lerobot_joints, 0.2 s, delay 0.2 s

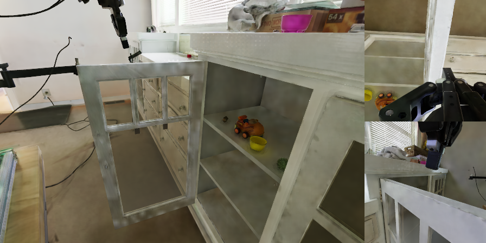R joints 3 -5 33 -128 -10 131 53, 459 296 -41, 18 -5 -98, 19 98 -2, 0. Camera 216 -380 -4, 53 72 -44, 81 -59 1
{"j1.pos": 2.8, "j2.pos": -4.5, "j3.pos": 32.8, "j4.pos": -127.7, "j5.pos": -10.2, "j6.pos": 130.6, "j7.pos": 52.7, "grip.pos": 0}

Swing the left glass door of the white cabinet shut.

{"j1.pos": 4.2, "j2.pos": 5.0, "j3.pos": 33.8, "j4.pos": -125.2, "j5.pos": -19.5, "j6.pos": 135.2, "j7.pos": 63.2, "grip.pos": 0}
